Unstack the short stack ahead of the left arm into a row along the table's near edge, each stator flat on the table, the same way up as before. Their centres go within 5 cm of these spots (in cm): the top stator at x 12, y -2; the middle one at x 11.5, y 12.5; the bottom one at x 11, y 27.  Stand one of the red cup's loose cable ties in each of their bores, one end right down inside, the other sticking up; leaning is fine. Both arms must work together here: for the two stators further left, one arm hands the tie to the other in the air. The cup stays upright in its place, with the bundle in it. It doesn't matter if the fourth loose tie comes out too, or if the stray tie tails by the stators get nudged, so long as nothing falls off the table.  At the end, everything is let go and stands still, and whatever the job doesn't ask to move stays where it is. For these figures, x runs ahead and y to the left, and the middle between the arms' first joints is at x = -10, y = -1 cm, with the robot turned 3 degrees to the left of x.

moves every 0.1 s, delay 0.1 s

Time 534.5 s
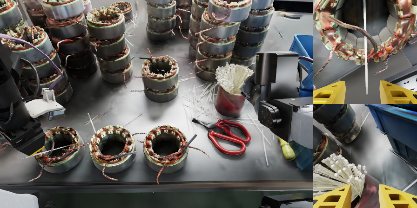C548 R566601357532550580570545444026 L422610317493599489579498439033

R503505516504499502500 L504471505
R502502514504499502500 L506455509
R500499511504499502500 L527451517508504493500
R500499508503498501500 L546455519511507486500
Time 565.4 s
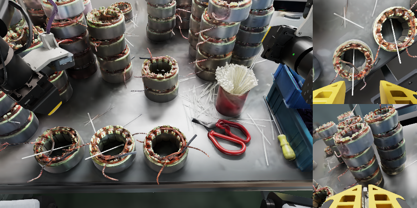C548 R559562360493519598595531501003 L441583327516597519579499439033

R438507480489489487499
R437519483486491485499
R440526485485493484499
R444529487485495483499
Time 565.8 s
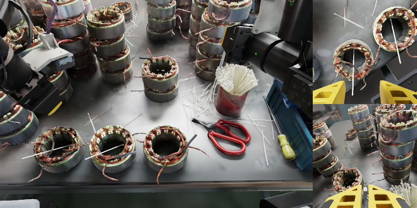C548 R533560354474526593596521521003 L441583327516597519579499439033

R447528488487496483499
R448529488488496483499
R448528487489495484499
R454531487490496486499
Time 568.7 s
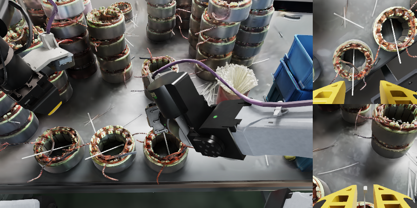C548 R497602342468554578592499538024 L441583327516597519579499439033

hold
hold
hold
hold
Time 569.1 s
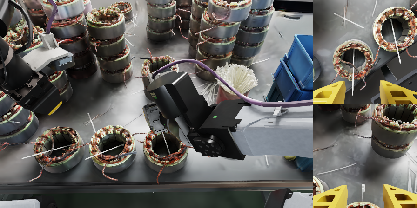C548 R497602342468554578592499538034 L441583327516597519579499439033

hold
R501497497
R502493495
R506483488
R510473482
R518463477
R524459476
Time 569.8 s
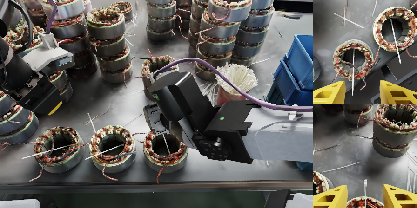C548 R499597337466553578592500540034 L441583327516597519579499439033

R526463478499501497500
R526471480498501496500
R521484484497501495500
R517491488496501495500
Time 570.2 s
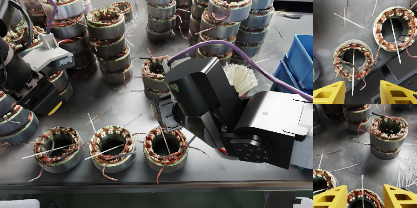C548 R503586333465551579592501539034 L441583327516597519579499439033

R512494492497501496500
R509493494498501497500
R506491496
R505490497
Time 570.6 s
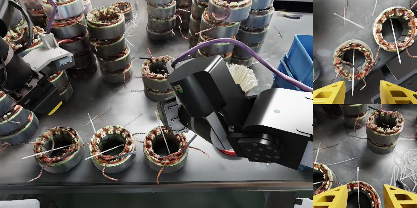C548 R506587331468555577592499539034 L441583327516597519579499439033

R504489498
R504489498
R503490498
R503495498
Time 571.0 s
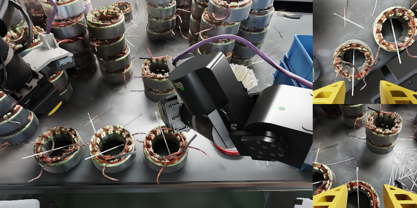C548 R507585330468554578592499539034 L441583327516597519579499439033

R502500499
hold
hold
hold
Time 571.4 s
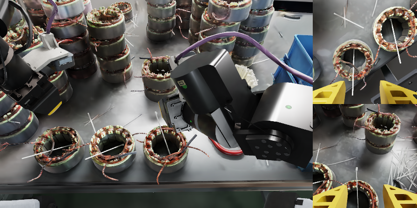C548 R507584330468555578592499538034 L441583327516597519579499439033

hold
hold
hold
hold
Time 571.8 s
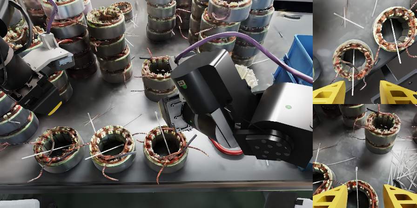C548 R507584330469555578592499538034 L441583327516597519579499439033

hold
hold
hold
hold
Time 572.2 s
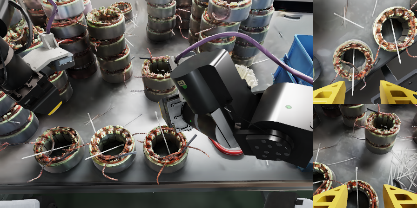C548 R507584330469555578592499538034 L441583327516597519579499439034

hold
hold
hold
hold
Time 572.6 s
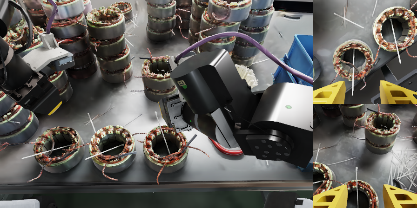C548 R507584330469555578592499538034 L441583327516597519579499439034

done
